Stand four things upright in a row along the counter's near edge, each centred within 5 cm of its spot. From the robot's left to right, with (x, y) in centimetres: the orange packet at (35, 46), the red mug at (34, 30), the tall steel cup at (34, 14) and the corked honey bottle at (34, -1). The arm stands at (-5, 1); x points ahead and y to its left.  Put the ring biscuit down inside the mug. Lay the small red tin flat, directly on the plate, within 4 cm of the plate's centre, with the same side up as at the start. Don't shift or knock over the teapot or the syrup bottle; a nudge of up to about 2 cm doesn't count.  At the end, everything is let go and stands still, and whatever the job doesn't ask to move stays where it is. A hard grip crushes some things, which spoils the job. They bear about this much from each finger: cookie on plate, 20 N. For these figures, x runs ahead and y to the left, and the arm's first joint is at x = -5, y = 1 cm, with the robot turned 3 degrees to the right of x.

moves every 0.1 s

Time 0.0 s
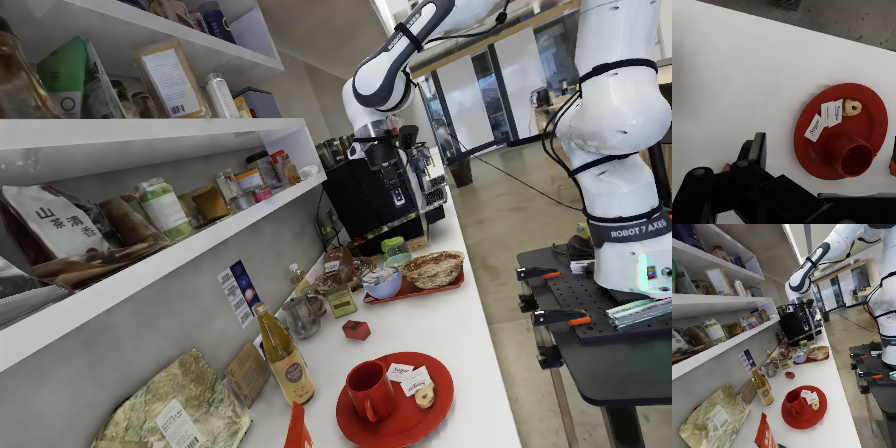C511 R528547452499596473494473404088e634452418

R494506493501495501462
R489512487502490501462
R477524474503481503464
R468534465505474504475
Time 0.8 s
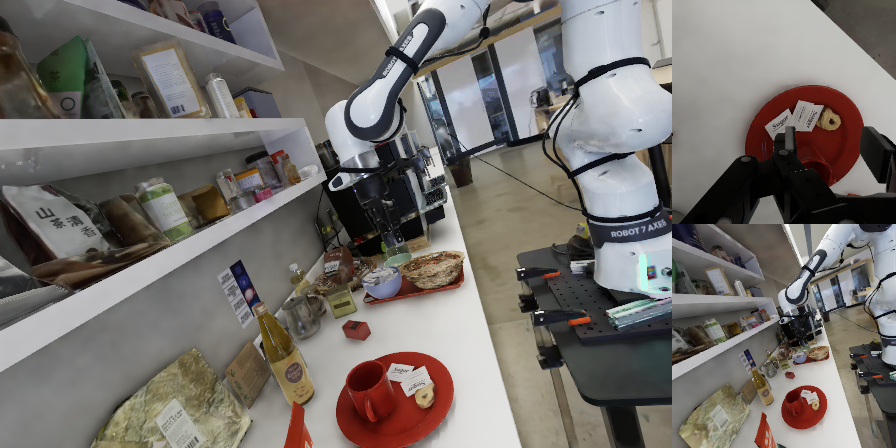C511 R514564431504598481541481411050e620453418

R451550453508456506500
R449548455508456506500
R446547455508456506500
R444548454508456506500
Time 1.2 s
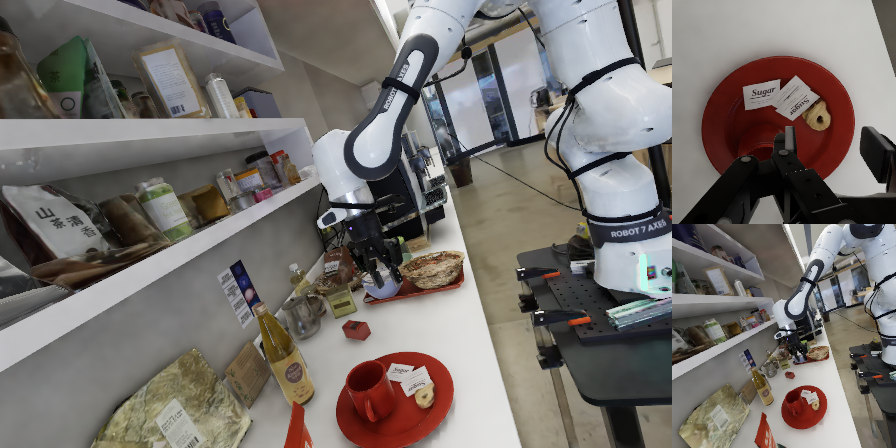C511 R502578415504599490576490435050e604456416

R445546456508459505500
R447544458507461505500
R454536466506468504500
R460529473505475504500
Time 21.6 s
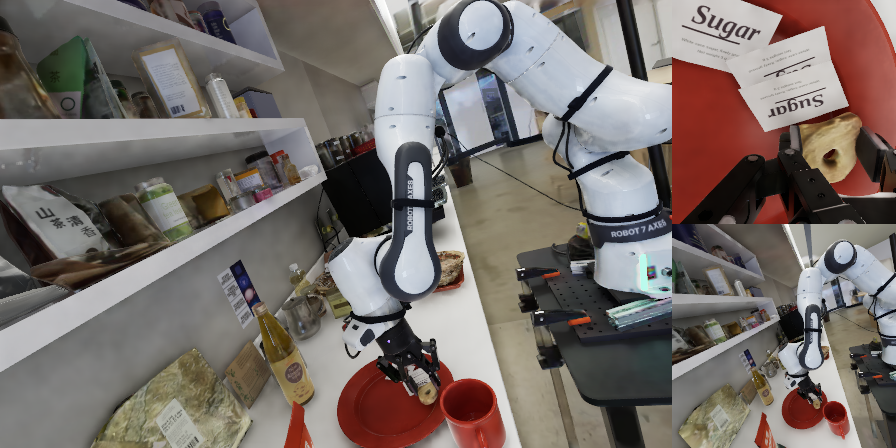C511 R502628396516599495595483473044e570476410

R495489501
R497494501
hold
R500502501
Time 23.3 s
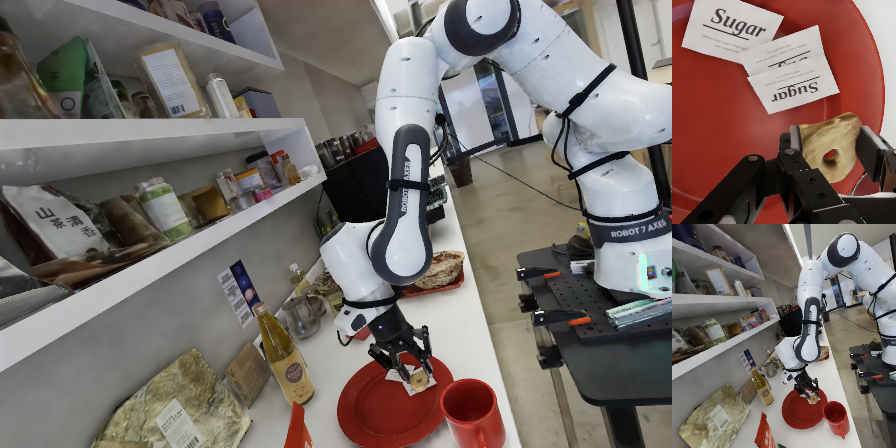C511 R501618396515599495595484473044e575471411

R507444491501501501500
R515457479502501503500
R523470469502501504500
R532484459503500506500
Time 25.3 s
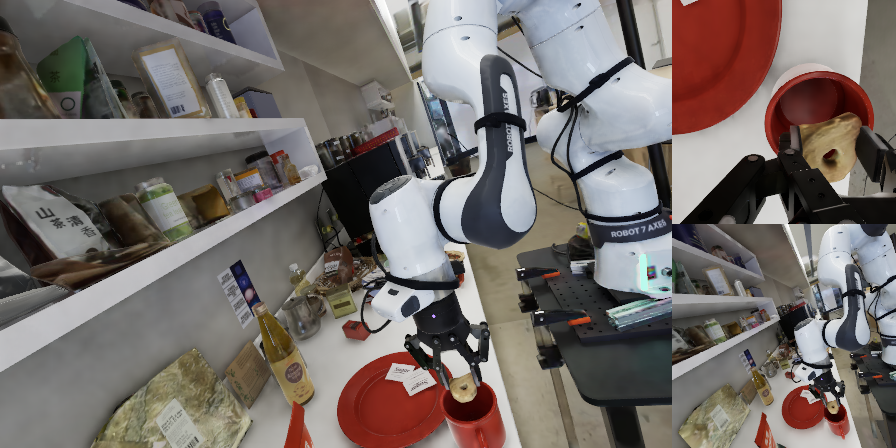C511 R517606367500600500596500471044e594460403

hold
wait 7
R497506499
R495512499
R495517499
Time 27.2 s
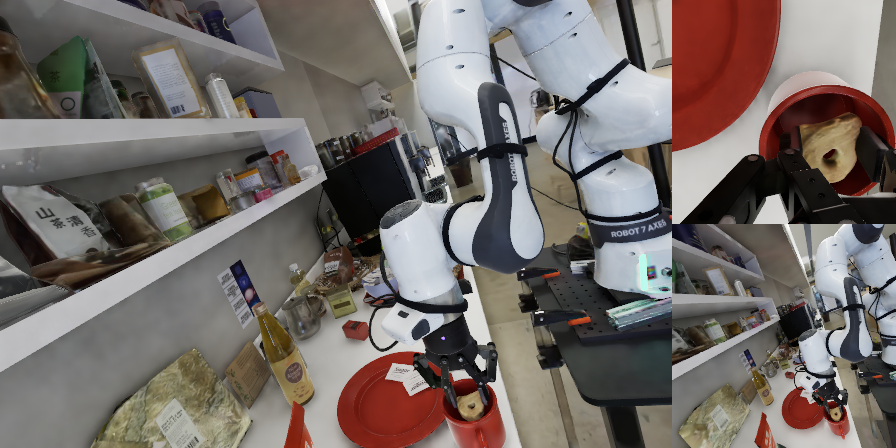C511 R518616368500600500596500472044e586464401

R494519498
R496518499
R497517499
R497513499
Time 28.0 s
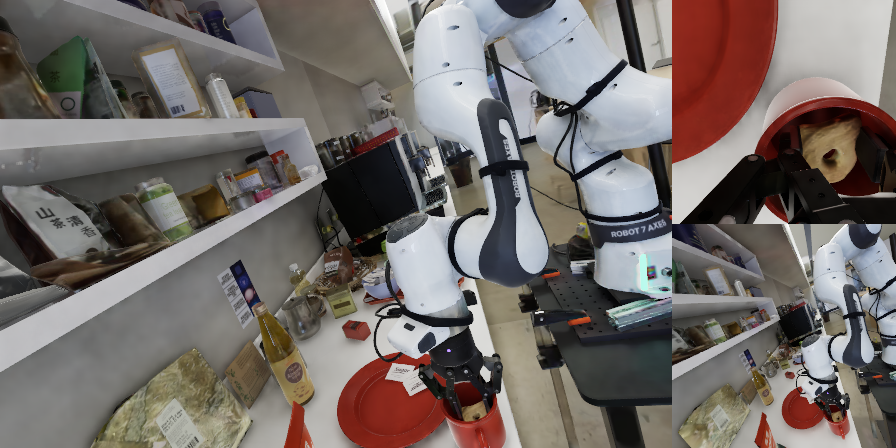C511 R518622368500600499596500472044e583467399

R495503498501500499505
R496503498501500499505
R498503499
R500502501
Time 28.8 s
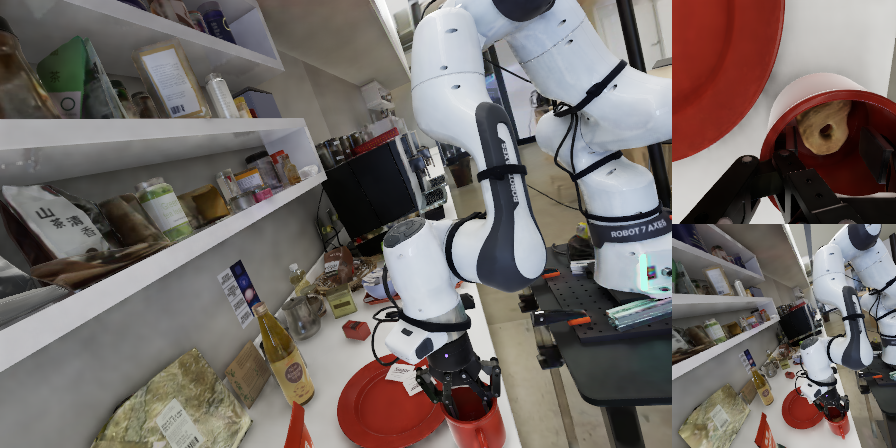C511 R517623367500600500596500472049e581468399

hold
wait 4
R502492501
R504484502
R504474502
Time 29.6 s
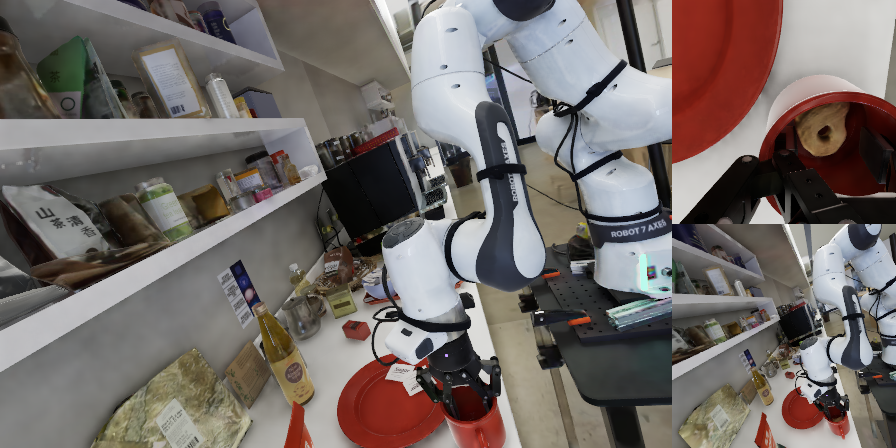C511 R517622367501600501596499472049e582468399

R504464502
R503455501
R504451500
R502443498
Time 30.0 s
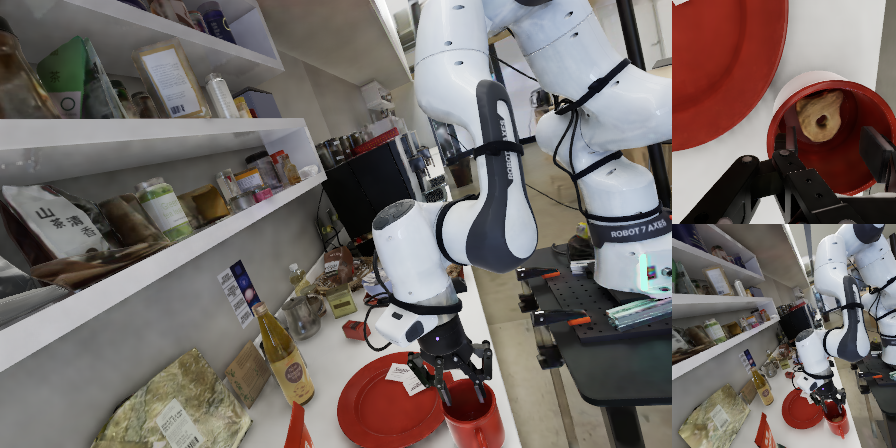C511 R516613368501600503596500472049e588464401

R501438497497500501500
R491437495497498501511
R480438493497495501511
R464438490497492500509
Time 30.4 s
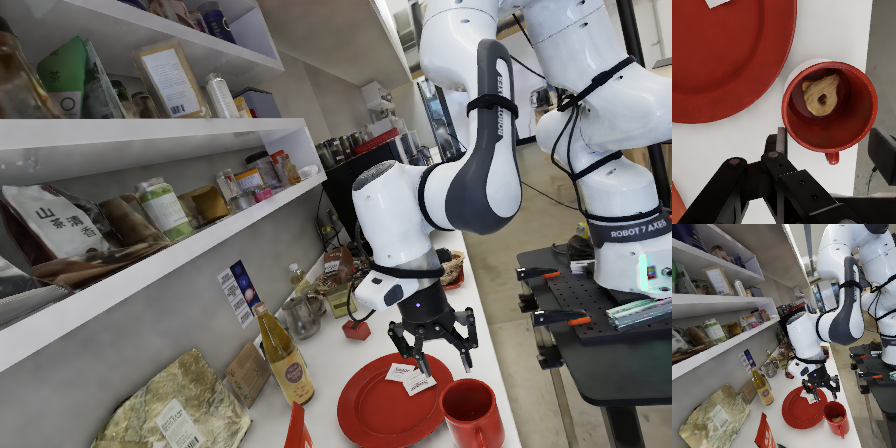C511 R512596367500600503596501472060e597459403

R452440486497491500500
R441442483496489499500
R435445480496489499500
R428455477496488498500
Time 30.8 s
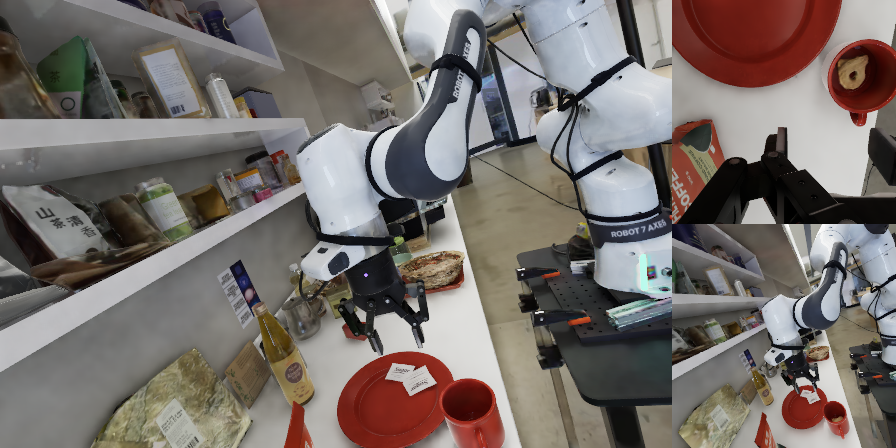C511 R497578364498600504598502480060e596459403

R422465474496488498500
R415479472496487498500
R410488471496487498500
R411495472496488498500
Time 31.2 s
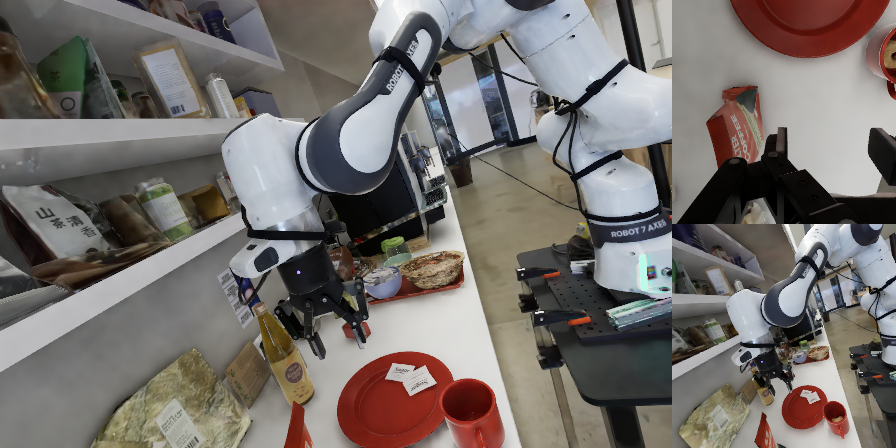C511 R476568358499600503599502489060e583467400

R413498474497488498500
R426500478497490499500
R437499480497491499500
R456499485496493499500
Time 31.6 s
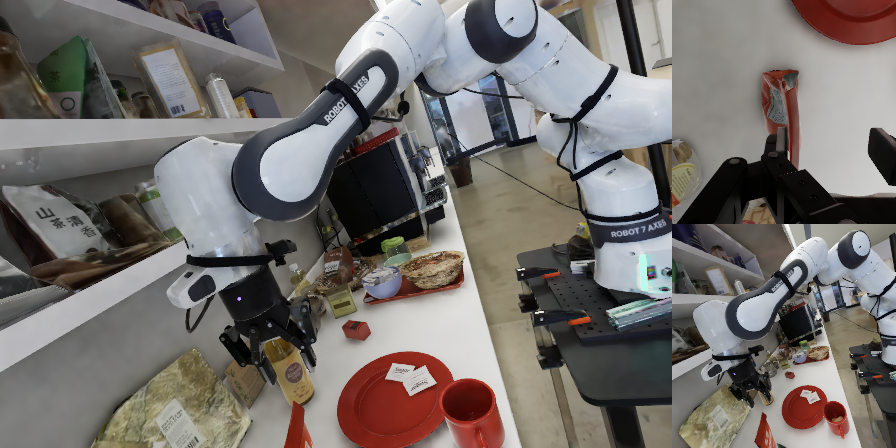C511 R458568354500600503600500495060e568480396

R471498488496494500500
R482498490497495500500
R489496491497495501500
R493496492497496501500
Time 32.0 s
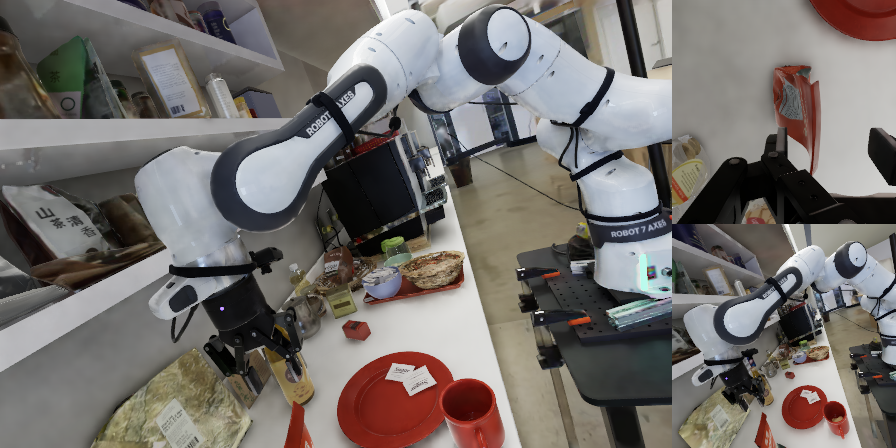C511 R453569352500600503600500497060e564486394

R494496493497496501500
R496497495497497500500
R497499497498498500500
R498501499
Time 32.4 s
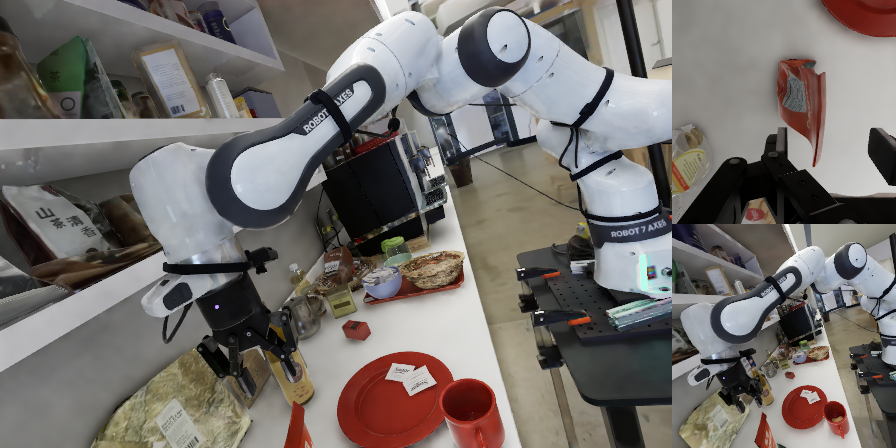C511 R452567351500600501600500500060e564487394

hold
hold
hold
R502499499
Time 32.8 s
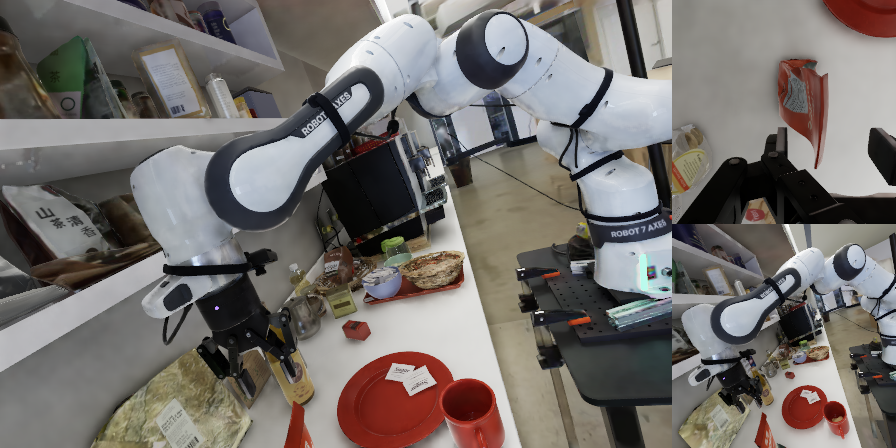C511 R452568351500600501600500500060e563488395

R502499498
R502499498
R501499499
hold
hold
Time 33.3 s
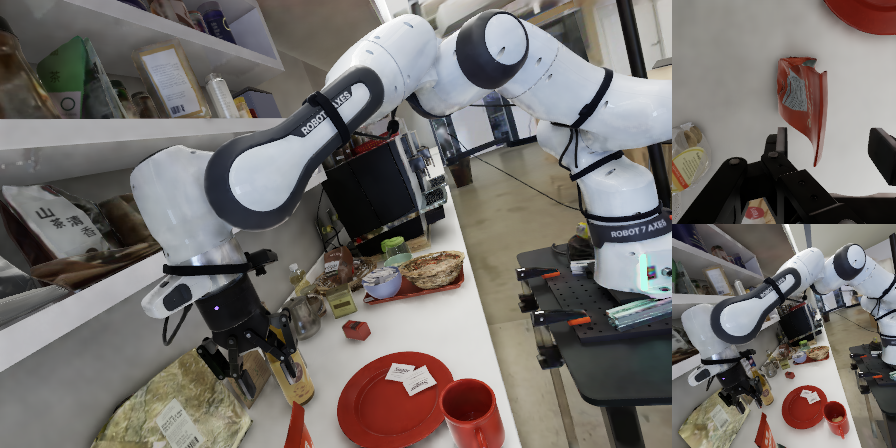C511 R452568351500600500600500500060e563488395

hold
R500506494500498500500
R499513488500495500500
R499524488500495500500
R497534489500496500500
R495541493
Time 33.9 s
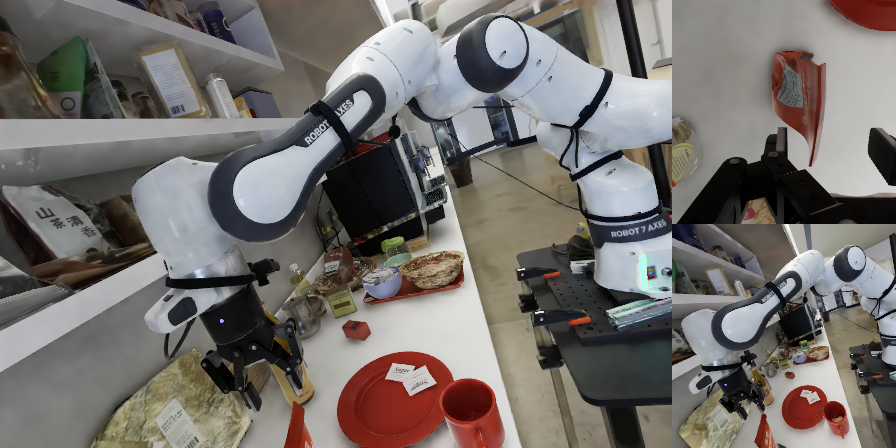C511 R453573348502600500600498503060e562490394

R495543495
R496540497
R499535499
R501530500
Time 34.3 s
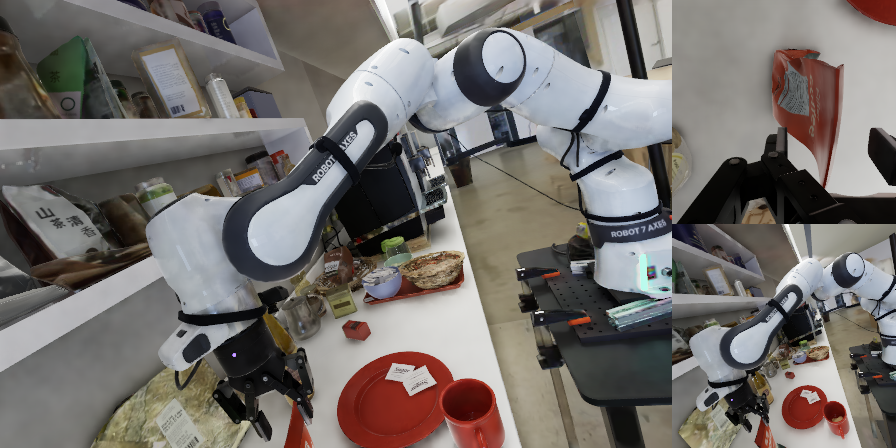C511 R452584347502600499600498504060e560493393

R502526502501499503500
R503522503501499503500
R504519504
R503513505
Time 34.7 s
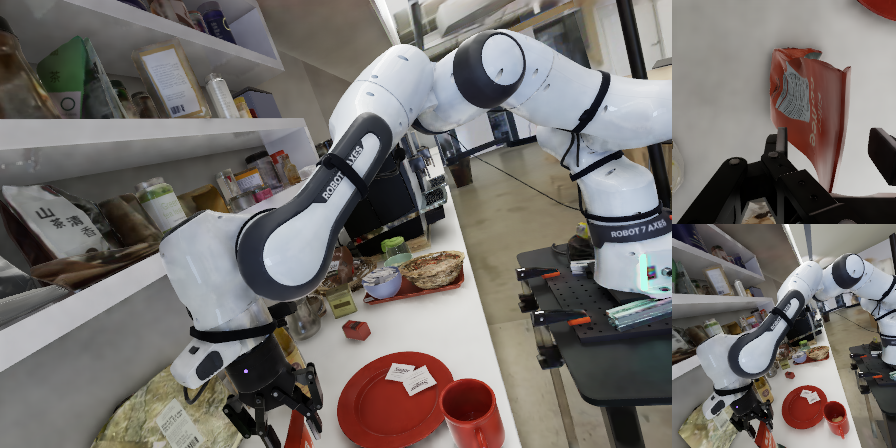C511 R453590347502600499600498504060e559494393

R502508505
R501504505
R500502505
R501501505
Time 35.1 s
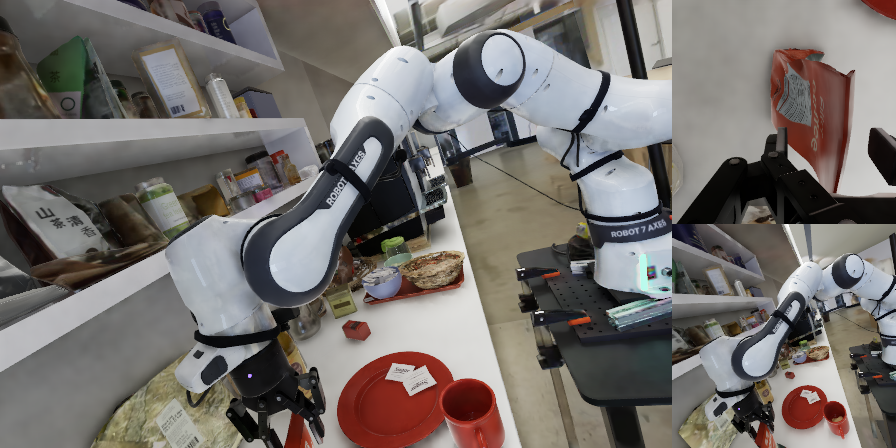C511 R453592347501600498600499504060e560494393

R502499505
R502498503
R502497502
R501498501
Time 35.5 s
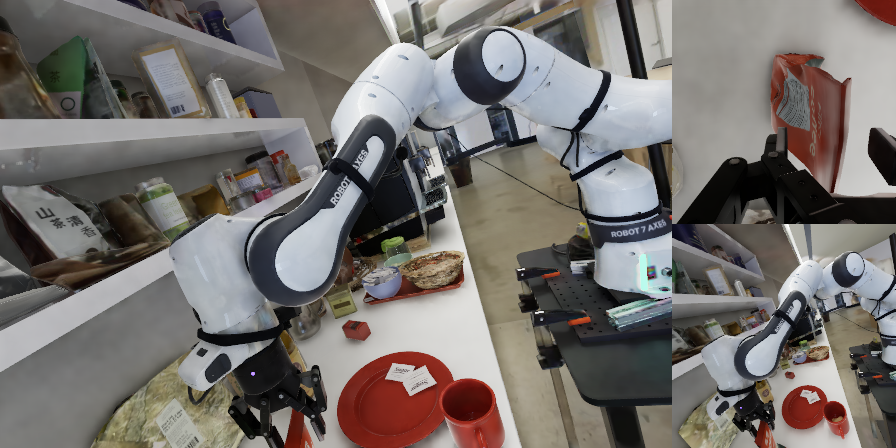C511 R454591348500600500600500505060e560493393

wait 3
R499502499
R499501499
R499501499
R499501499
R499501499
R499501499
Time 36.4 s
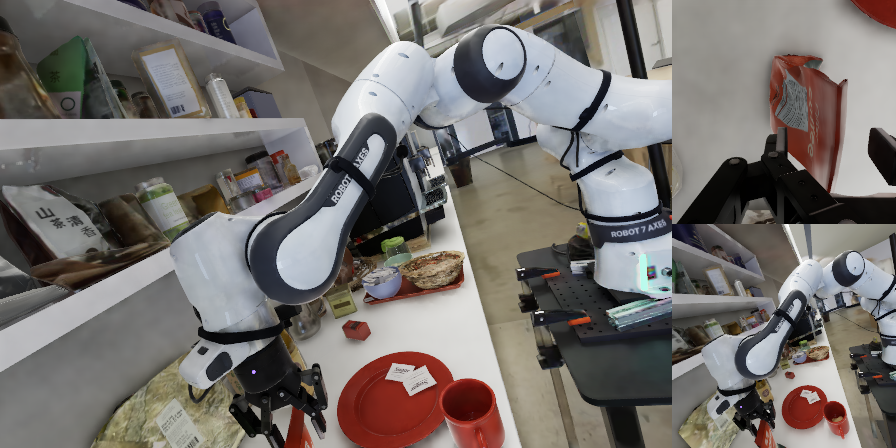C511 R454591348500600500600500505060e560492394

R499501499500500500460
R499501499500500500460
R499501499500500500460
R499501499500500500460
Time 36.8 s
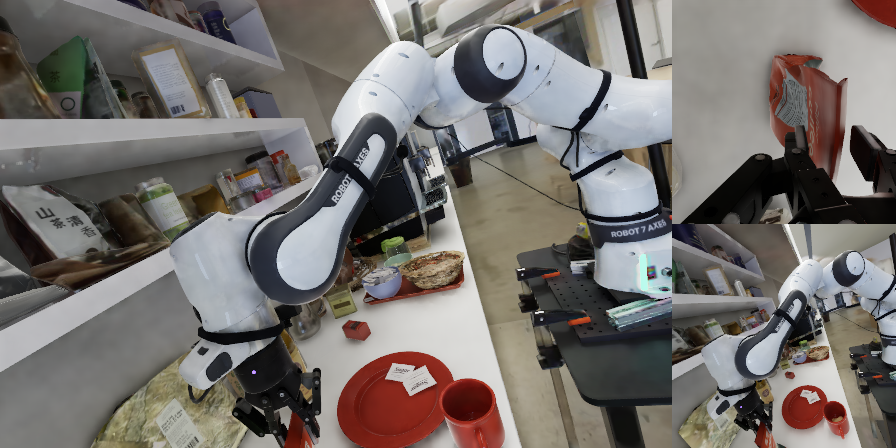C511 R454591348500600500600500505031e560492393

R499501499500500500464
R499501499500500500474
R499501500500500500485
R499501500500500500490
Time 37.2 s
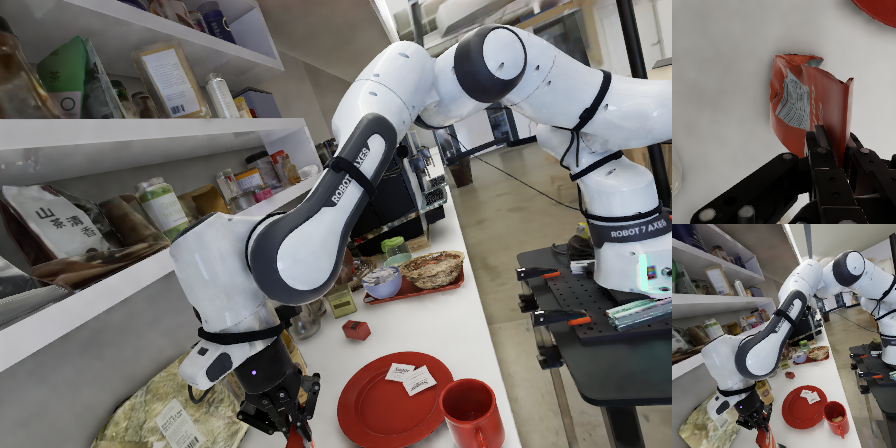C511 R454591348500600500600500505010e560492393

R499501500500500500491
R498501500500500500491
R498501500500500500491
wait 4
R499489500
R499477500
R505468498
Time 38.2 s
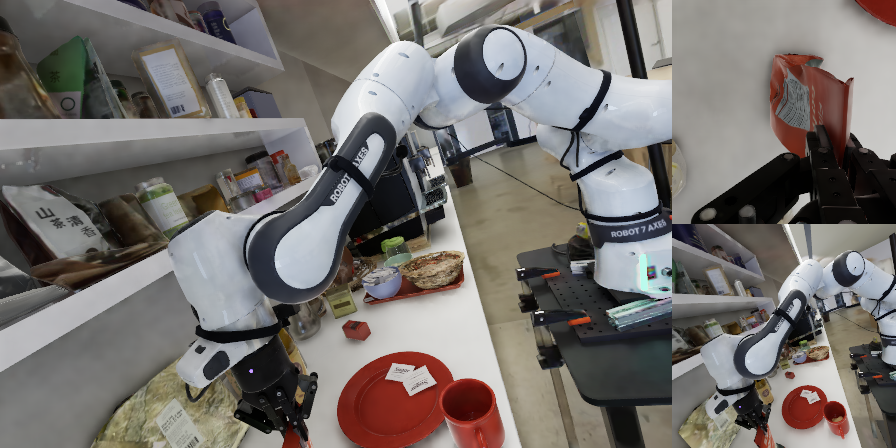C511 R453590348499600500600501505009e561492393

R513462497
R532466493
R549472489
R570481485501501497492
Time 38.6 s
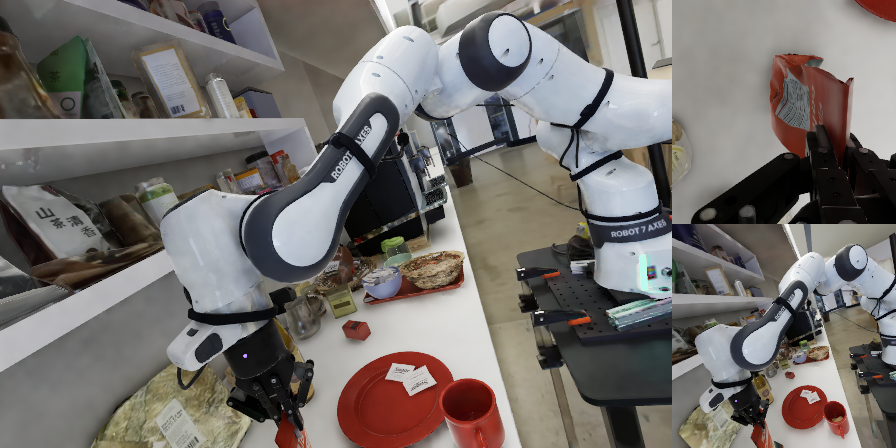C511 R456583345498600500600502506009e564487393

R585486482501501497492
R594489482
R599490484
R598490488
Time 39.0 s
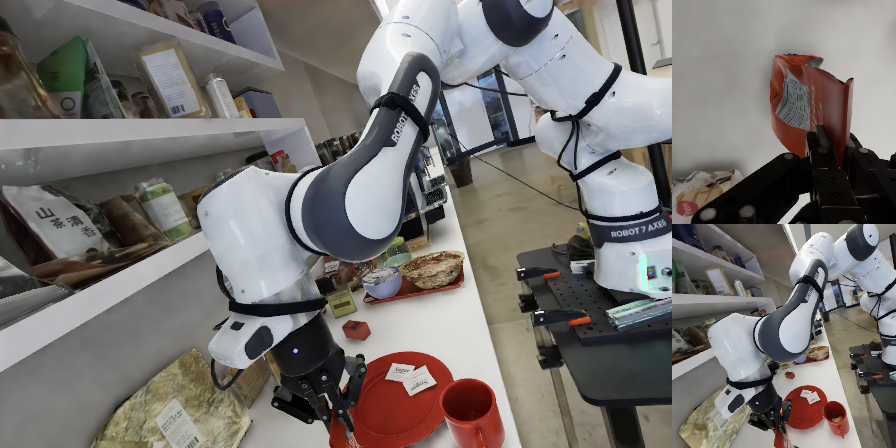C511 R476583336500600501600500506009e574476393

R595490491
R581493496
R568497499
R549507504
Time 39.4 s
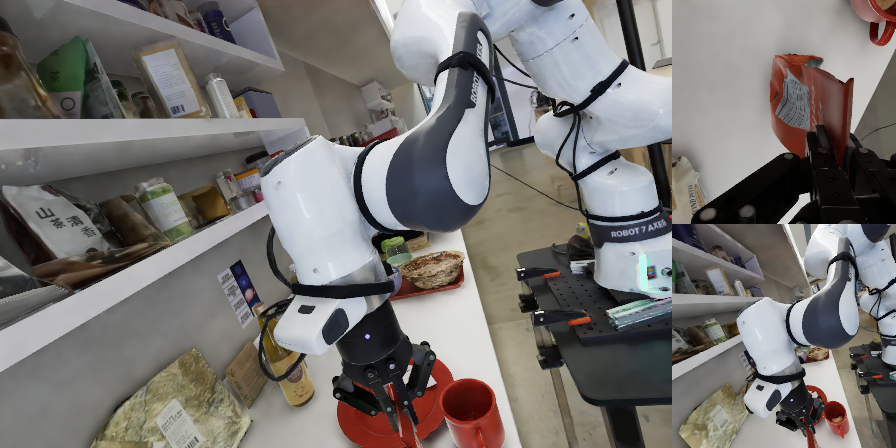C511 R495583332500600502600500507009e584468393

R535516506
R525519507
R520518507
R517514506
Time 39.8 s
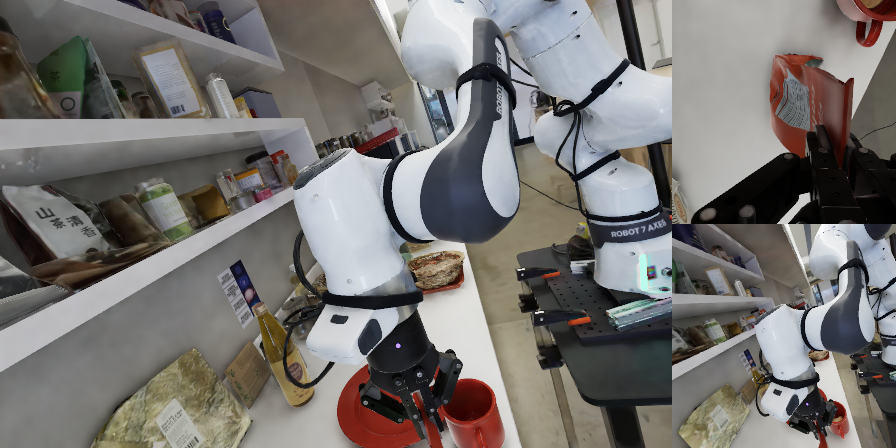C511 R500589333500600501600500506009e586467394

R514512506
R512507505
R510503505
R510501505
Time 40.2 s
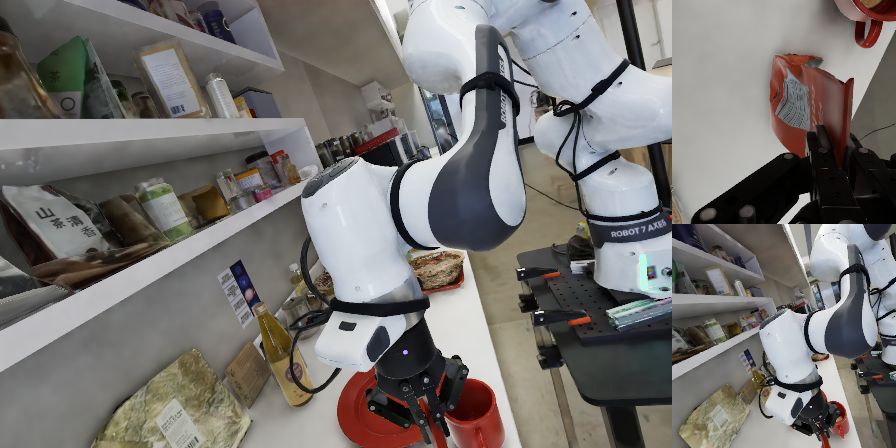C511 R501591334500600501600500506009e585467394

R510501505
R509500505
R509500504
R508500504500501499540
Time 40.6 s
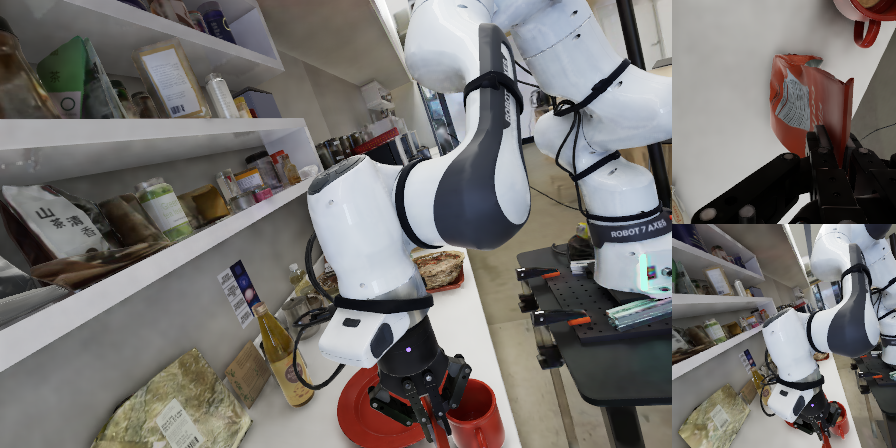C511 R502592334499600500600501505009e586466394

R507500504500500499540
R505500502500500499540
R502499500499500499530
R498495497499500500520
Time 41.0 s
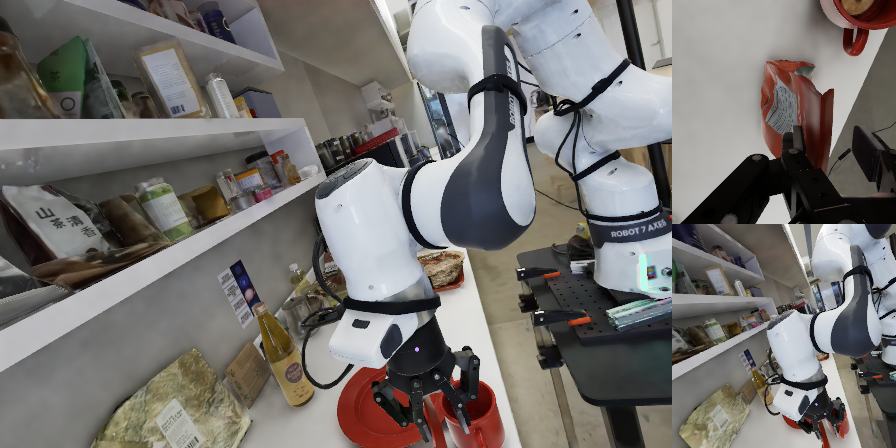C511 R504593336500600501600500505045e587466394

R496494496499500500510
R496494496
R497496496
R497498497
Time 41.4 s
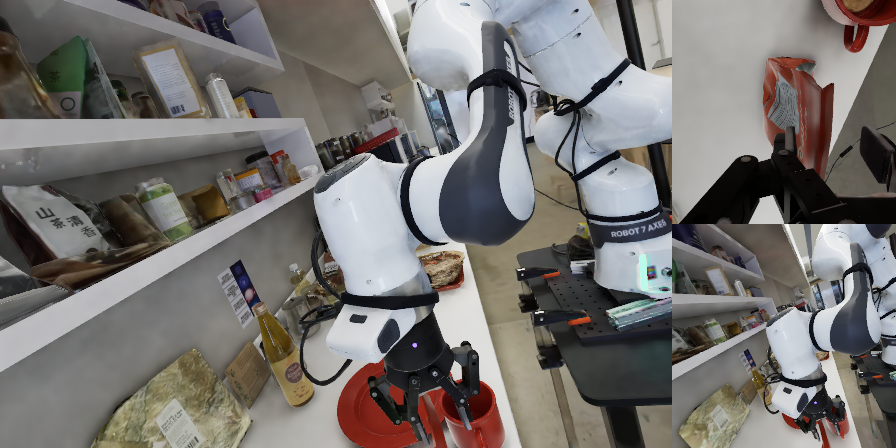C511 R504592335500600500600500504050e587465395

R497499498
R498500499
hold
R499502500
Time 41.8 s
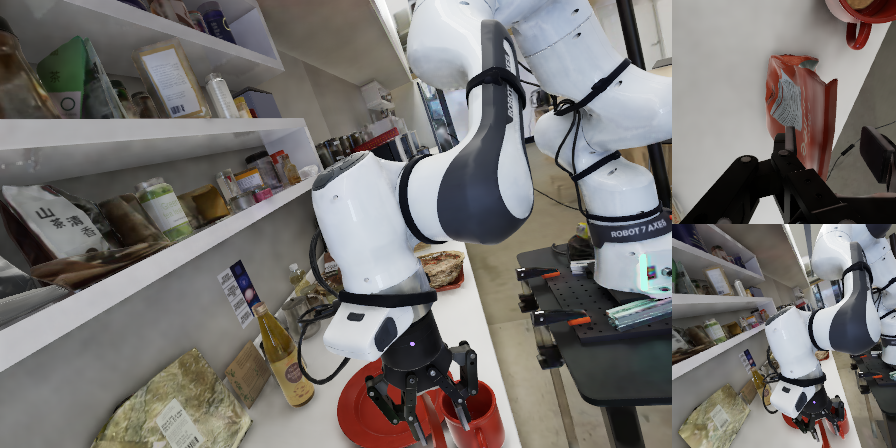C511 R503591335499600500600501504050e587465395

R500502500
R500503500
R500503500
R499503500
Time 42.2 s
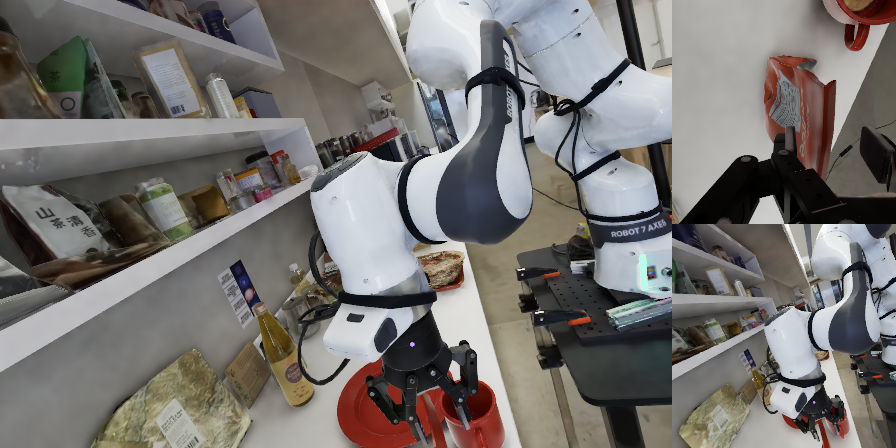C511 R504591335500600500600500504050e587465395

R499502499
hold
hold
hold
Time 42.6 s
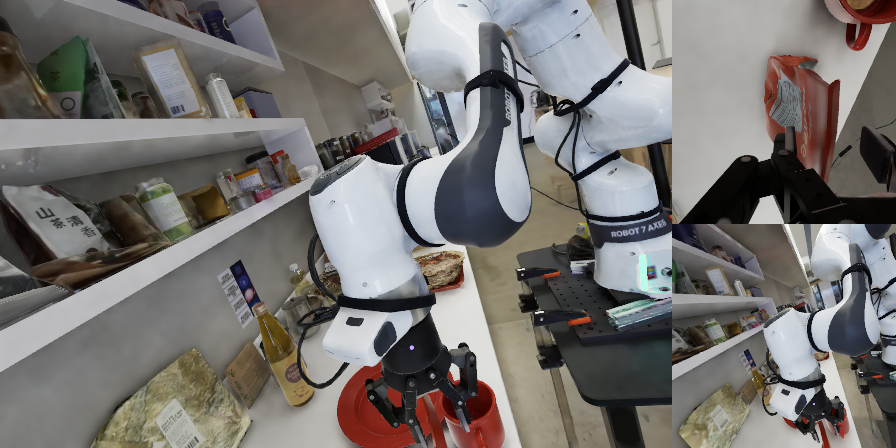C511 R503592335501600500600499505050e587466394

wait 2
R501489501
R501478501
R501461501
R501447503
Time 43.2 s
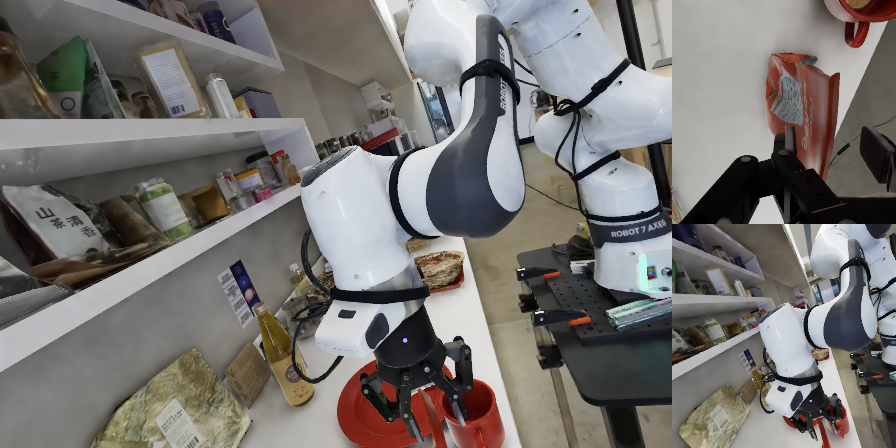C511 R503587334501600500600499505050e588465395

R501447511500501501500
R500453519500502501500
R497469534500504501538
R494482546500506501538
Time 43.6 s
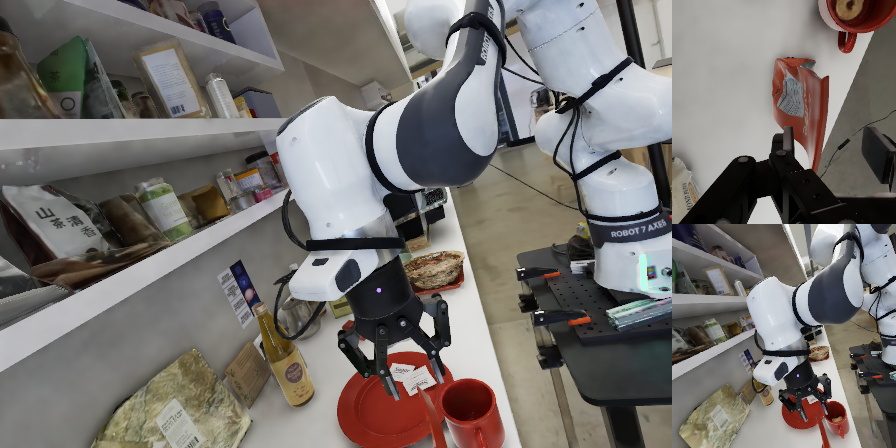C511 R500574338501600500600499502058e593461398

R491492564500509501536
R490498577500511501526
R490501586500512501516
R489502588500513501506
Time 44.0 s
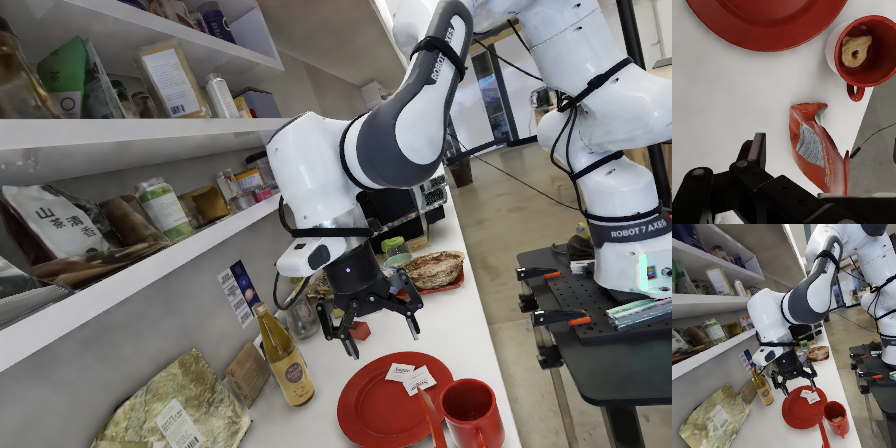C511 R494574360502600500600498492089e594460403

R489505587500513502500
R488508584500513503500
R488513582500513503500
R487517580500513503500
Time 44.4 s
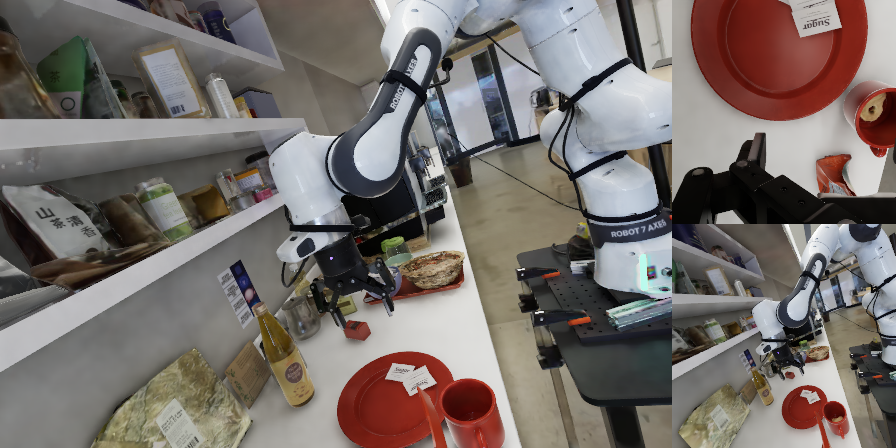C511 R489576386503600500598497478089e593460409

R485522578500512503500
R483527577500512503500
R481531577500512503500
R479532577500513503500
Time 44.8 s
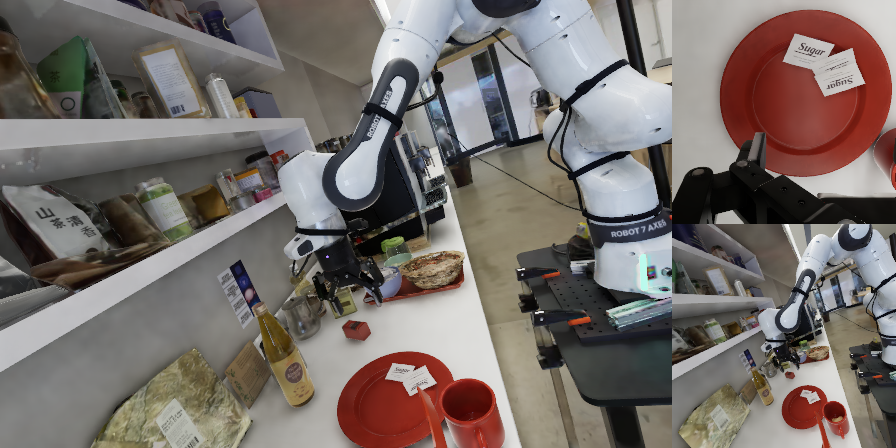C511 R484583411503600500594498466089e588462414

R475532577500513503500
R473530577500513503500
R471530578500513503500
R470530579501513503500
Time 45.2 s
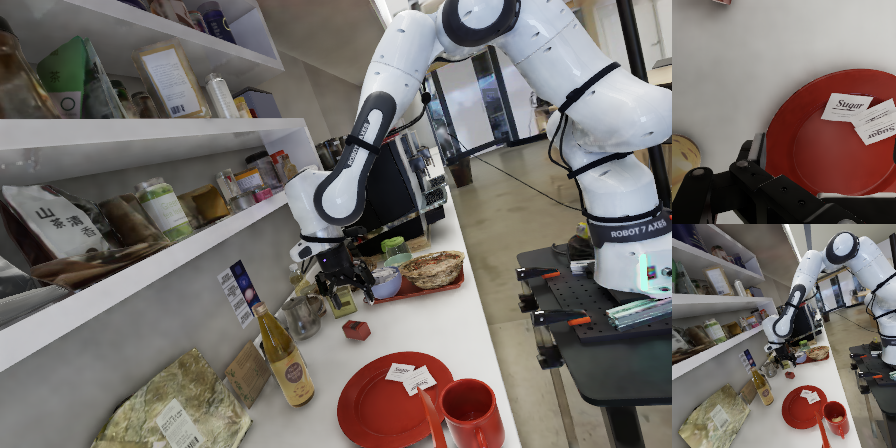C511 R479591434502600499589497454089e581467420

R469531580501512503500
R469531580501512503500
R469530576501512502500
R470529573502511502500
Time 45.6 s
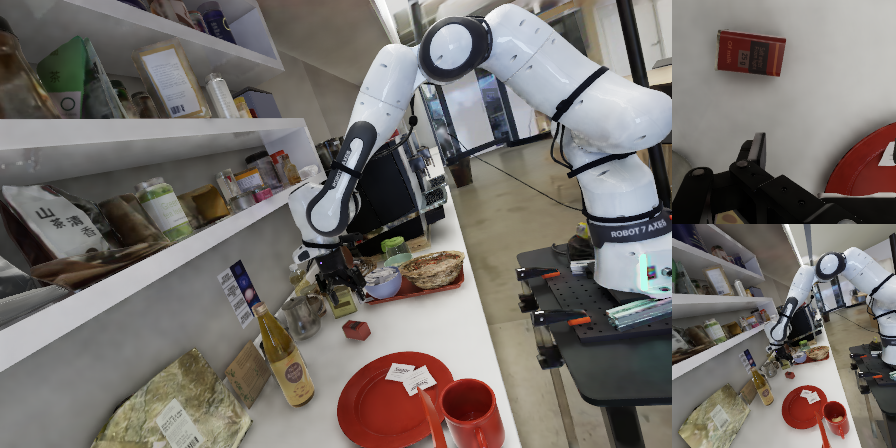C511 R473599458501600499582498443089e572476427

R474524559502509502500
R478519547501507501500
R484511528501505501500
R488505515
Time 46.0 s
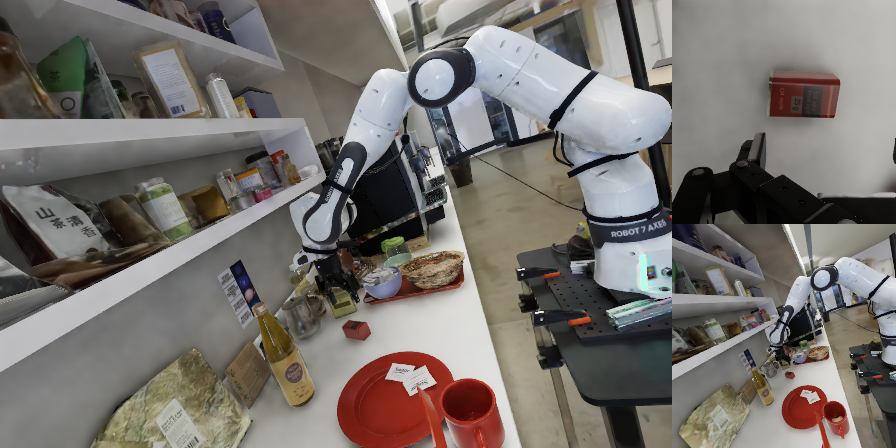C511 R468605471500600499578499437089e566484433

R492500507
R495498503
R497498503
R498499503
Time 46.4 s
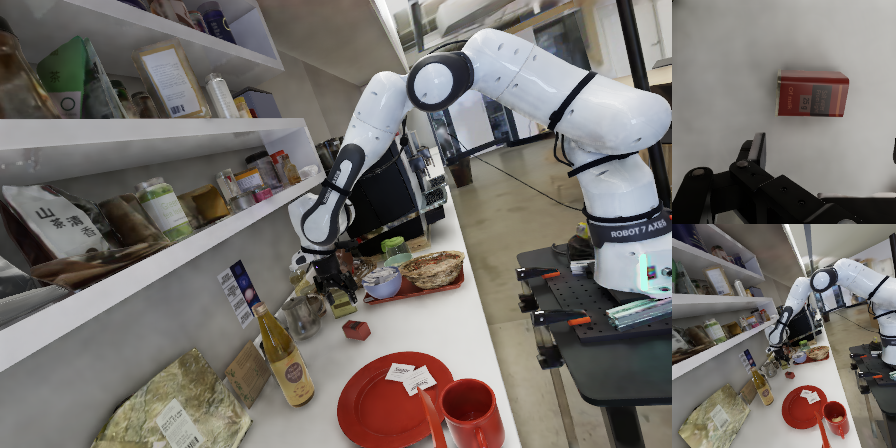C511 R466605472500600499578500437089e565485433

R499500502
hold
hold
hold
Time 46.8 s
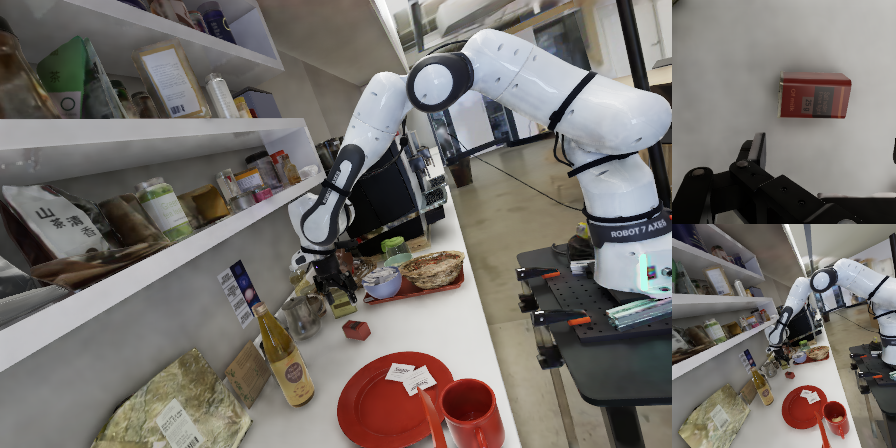C511 R466605472500600500577500437089e565485433

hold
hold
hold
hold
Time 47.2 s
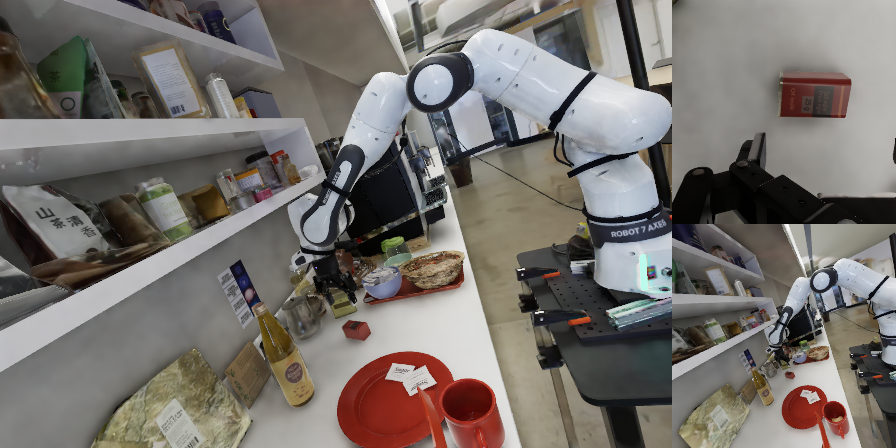C511 R466605472500600500577500436089e565485433

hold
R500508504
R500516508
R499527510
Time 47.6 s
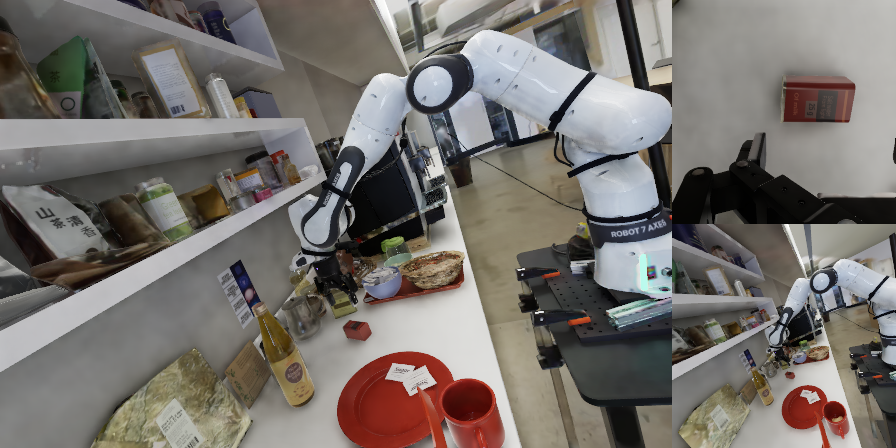C511 R467607473501600500577499436089e564486433

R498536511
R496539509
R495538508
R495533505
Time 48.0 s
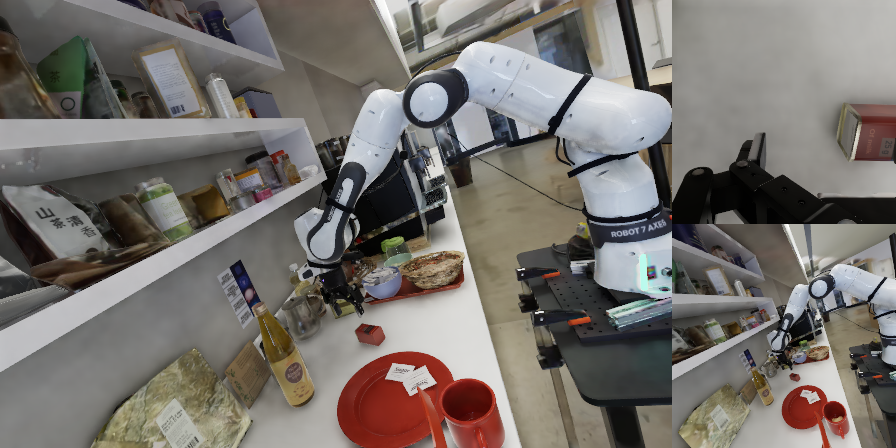C511 R468618474503600500576498435089e561491434

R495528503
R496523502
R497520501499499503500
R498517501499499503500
